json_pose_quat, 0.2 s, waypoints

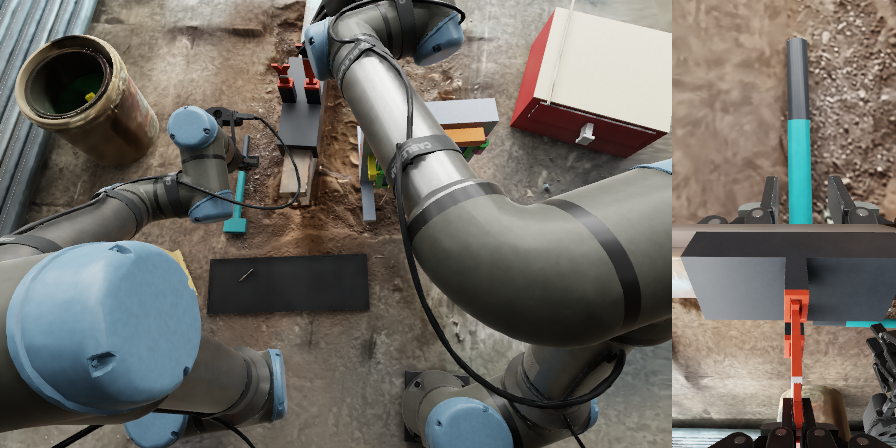R 680 68 259, 1 64 -77, -100 0 -1, 6. L 517 253 27, 23 7 -97, 6 -100 -6, 36. Camera 159 -57 831, 27 6 -96, 8 -100 -4
{"right": {"position": [0.680, 0.068, 0.259], "rotation": [0.244, -0.664, 0.666, 0.237], "gripper": 0.006}, "left": {"position": [0.517, 0.253, 0.027], "rotation": [0.032, -0.992, -0.026, -0.116], "gripper": 0.036}}

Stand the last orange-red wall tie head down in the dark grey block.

{"right": {"position": [0.679, 0.068, 0.246], "rotation": [0.243, -0.664, 0.666, 0.236], "gripper": 0.000}, "left": {"rotation": [0.032, -0.992, -0.027, -0.117]}}
